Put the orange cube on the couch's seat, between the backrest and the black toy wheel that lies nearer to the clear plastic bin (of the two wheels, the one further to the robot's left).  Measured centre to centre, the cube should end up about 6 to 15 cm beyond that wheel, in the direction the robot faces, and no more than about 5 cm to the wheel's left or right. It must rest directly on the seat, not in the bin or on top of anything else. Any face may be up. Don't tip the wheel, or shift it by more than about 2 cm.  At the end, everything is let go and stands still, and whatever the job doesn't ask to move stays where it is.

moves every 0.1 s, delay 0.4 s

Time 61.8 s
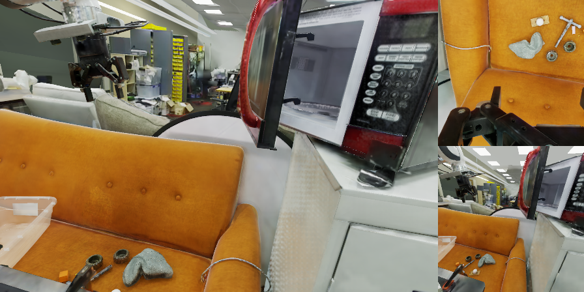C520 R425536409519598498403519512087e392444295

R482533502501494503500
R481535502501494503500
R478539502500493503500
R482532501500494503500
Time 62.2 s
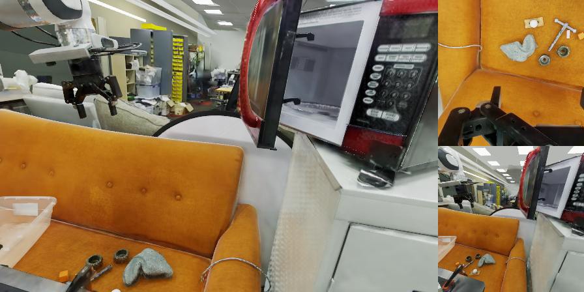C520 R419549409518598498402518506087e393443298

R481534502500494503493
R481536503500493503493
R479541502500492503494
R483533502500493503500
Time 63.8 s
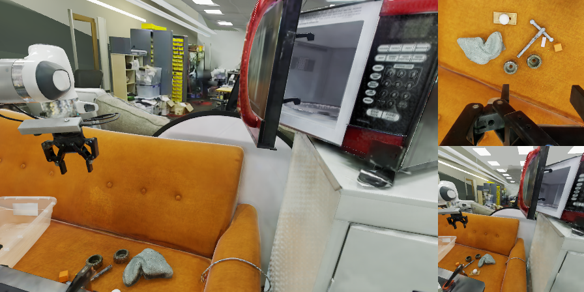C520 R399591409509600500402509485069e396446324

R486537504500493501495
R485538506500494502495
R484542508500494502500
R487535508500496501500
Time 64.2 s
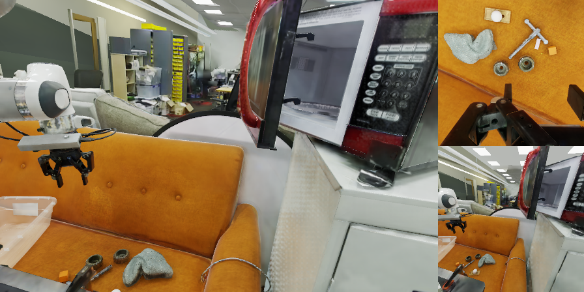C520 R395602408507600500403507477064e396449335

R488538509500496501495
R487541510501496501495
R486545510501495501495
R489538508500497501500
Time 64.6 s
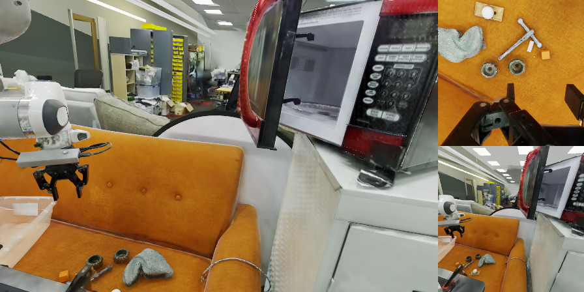C520 R390614407505600500405505470059e397455346

R489540508500497501495
R489542510501496501495
R487546510501496501500
R490538509501497500500
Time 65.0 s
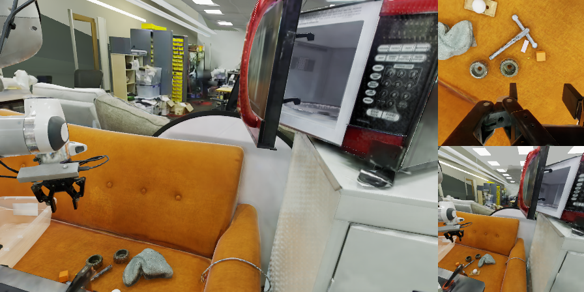C520 R386624408503600500406503465054e395461355

R489541508501497500494
R490543509501497500494
R489547509501496501500
R491539509501497501500
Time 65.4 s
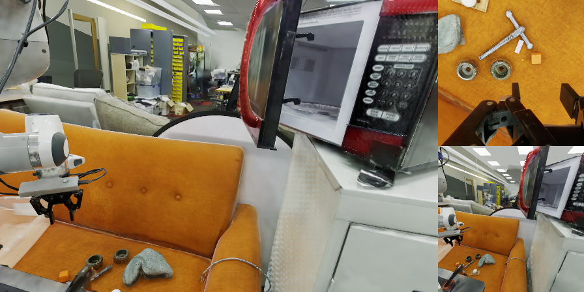C520 R383635408502600499408501461049e393470365

R492541509
R493543509501498500500
R491548510502497500500
R492540509
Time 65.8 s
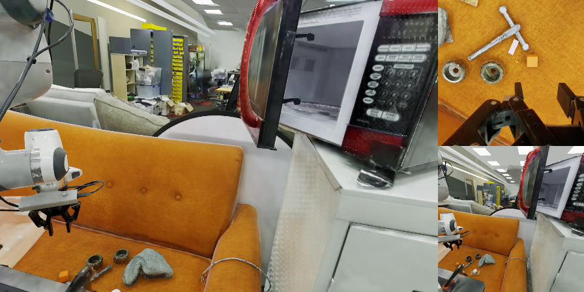C520 R379647408501600499409500458043e389480372

R493543509
R494544509
R495544510
R496540509
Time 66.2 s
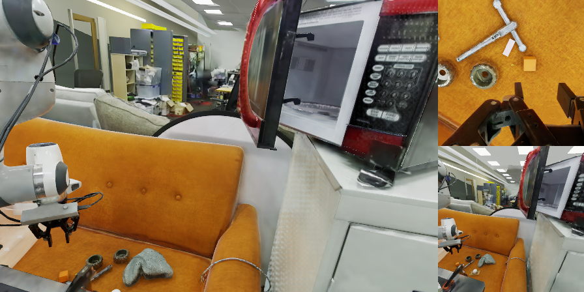C520 R377658408500600499411499455043e386490378

R497536509
R498531509
R498526510
R499521510
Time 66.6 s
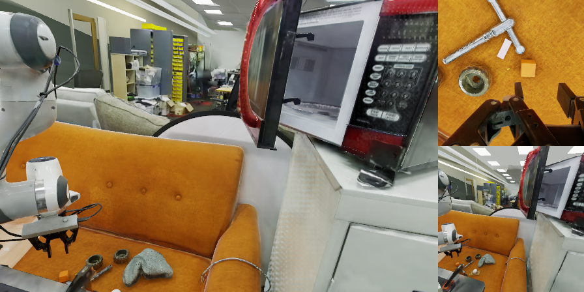C520 R375669408500600499411499454043e383501382

R499517509
R500515509
R500512508
R500511508
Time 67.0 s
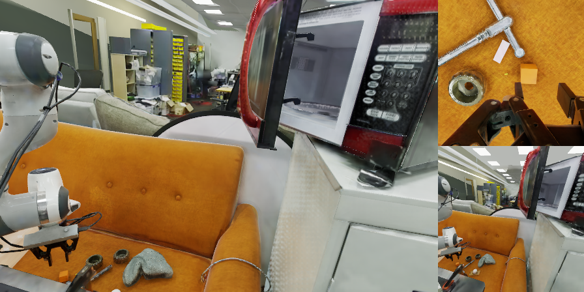C520 R374677408500600499411499454043e382509384

R500511507
R500511507
R501509507
R501506507
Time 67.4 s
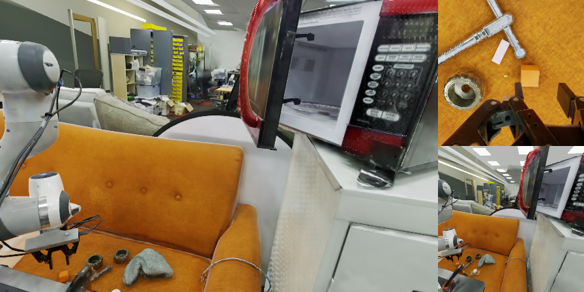C520 R374680408500600499411499454043e382513384

R501504507
R501502507
R500502506
R500502506
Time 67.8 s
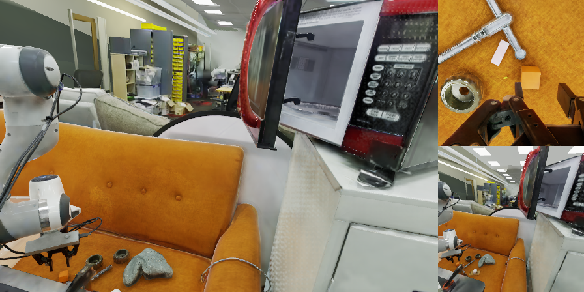C520 R374683408500600499411499454043e382515384

R500502505
R500502503
hold
hold
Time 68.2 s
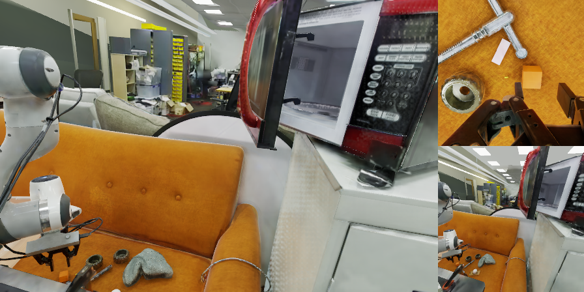C520 R374683409500600500411500454043e381515384

hold
hold
hold
hold
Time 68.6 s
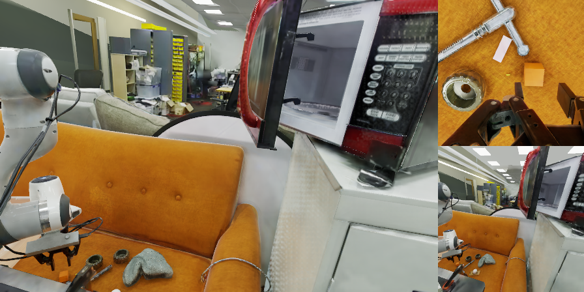C520 R374683410500600501411501455043e380516384

R500503499
R501507498
R501517497
R502526496499499500500
R501531497
R501532499500498500500
R500527500
R500523500
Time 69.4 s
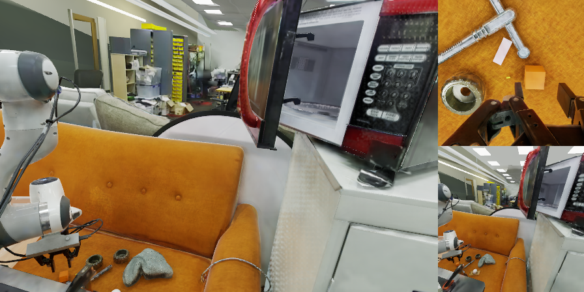C520 R374687409501600500411501455043e380520385

R500516502
R500511503
R499506503
R500503503
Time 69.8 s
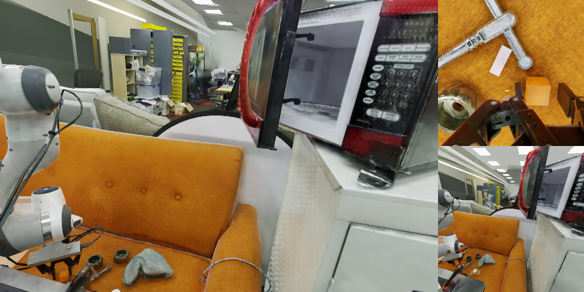C520 R375694408501600499411500455043e380526385

R500501502
hold
R500501501500499501460
R500501500500499501460
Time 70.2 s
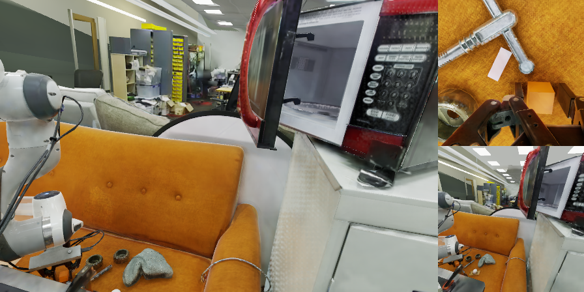C520 R375697408501600500411501454043e380529385

R500501500500499500460
R500501500500499500468
R500500500500499500474
R500500500500499500475
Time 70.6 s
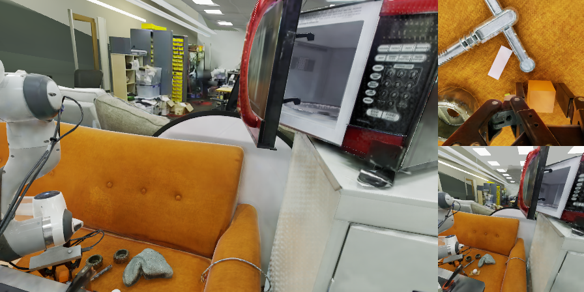C520 R375697409501600500411501454029e380529385

R500500499500499500475
hold
hold
hold
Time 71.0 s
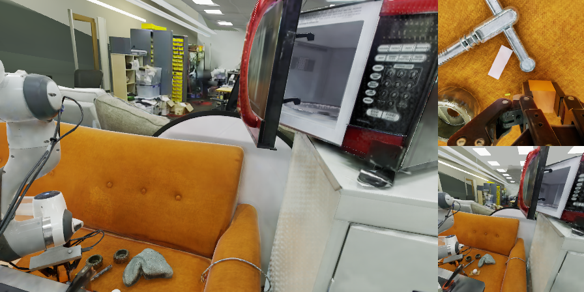C520 R375697409501600500411501454025e380529385

hold
R500496499
R500491499
R501480502
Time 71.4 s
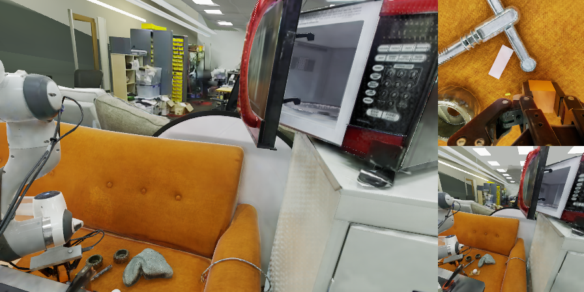C520 R375697409501600500411501454025e380528385

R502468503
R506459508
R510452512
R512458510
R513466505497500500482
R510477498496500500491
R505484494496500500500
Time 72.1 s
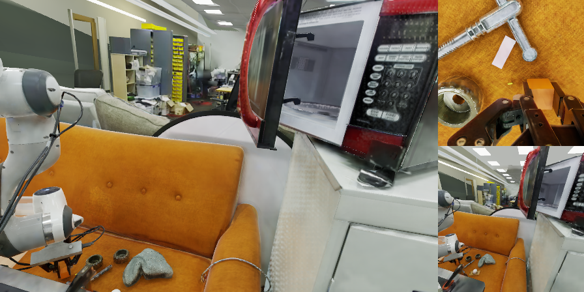C520 R374691413500600503412501453018e381524385

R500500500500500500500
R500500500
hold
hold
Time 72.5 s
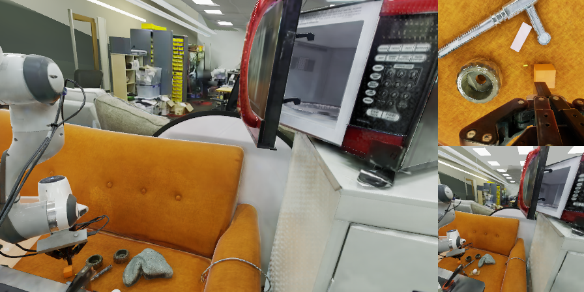C520 R378685416501600503411502454000e383519385

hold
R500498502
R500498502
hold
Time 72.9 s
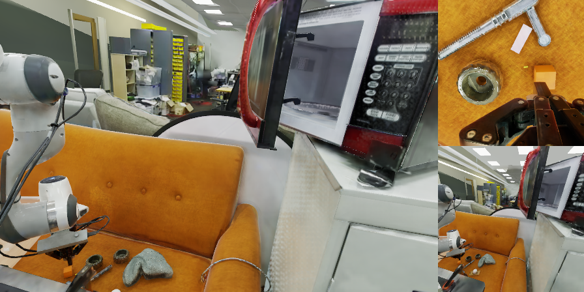C520 R378685416501600503411502454000e383519385

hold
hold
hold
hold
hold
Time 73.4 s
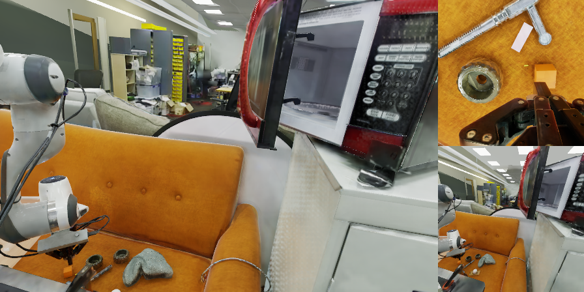C520 R378685416501600503412502453000e383519385

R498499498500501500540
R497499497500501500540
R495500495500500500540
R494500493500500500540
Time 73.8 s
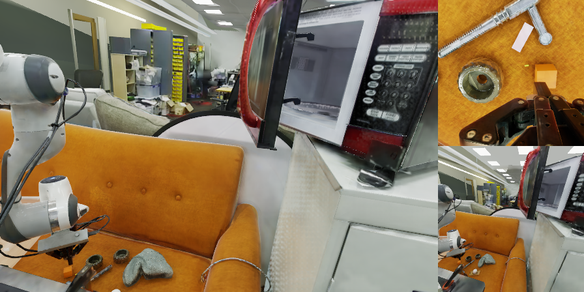C520 R378685416501600503411502454001e383519385

R494503492499499500533
R496506492498498500524
R498514492497497500516
R499521492496496500508
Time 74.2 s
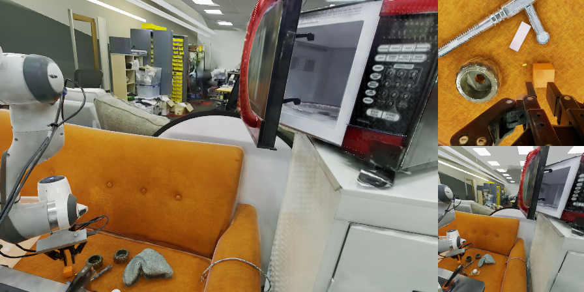C520 R376685416501600503411502454027e383519385

R499527494496496500500
R498530497497496501500
R498528499498497501500
R498525499498498501500
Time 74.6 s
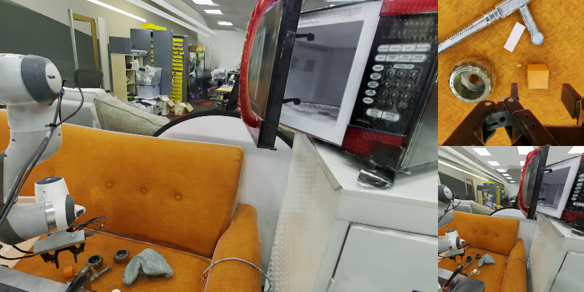C520 R375687415501600502412502452052e382520385

R498520500
R498515500
R498510500
R499507499
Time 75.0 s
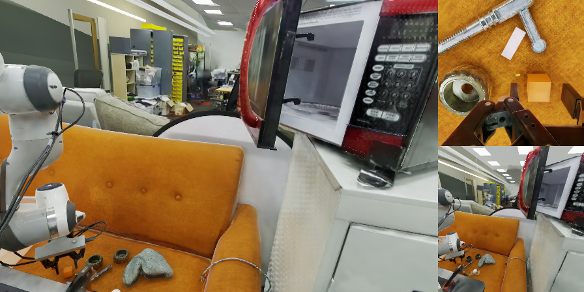C520 R375693414501600501413502451052e381525385

R499506499
R499505498
R499505498498498501460
R499504498498498501460
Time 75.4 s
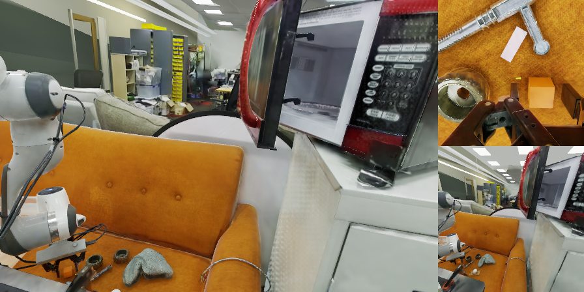C520 R375696414501600501413502451052e382528385

R500503499499499501460
R500502499499500501460
R500501500500500501468
R500501500500500500475
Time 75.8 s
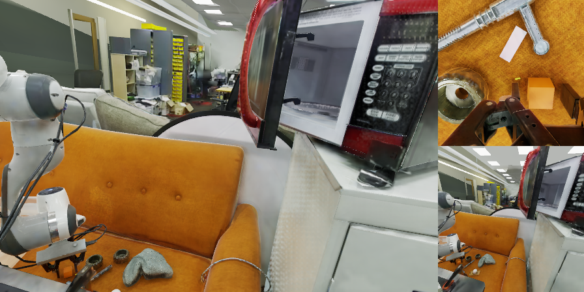C520 R375696414501600500414501449041e382529385

R500501500500500500475
R500501499500500500475
hold
hold
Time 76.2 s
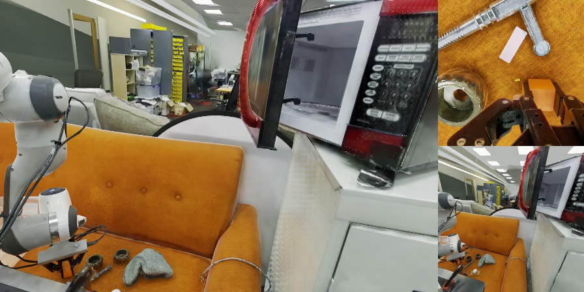C520 R375697414500600500414500449025e384529385

hold
hold
R500497499
R500492499
R501482500
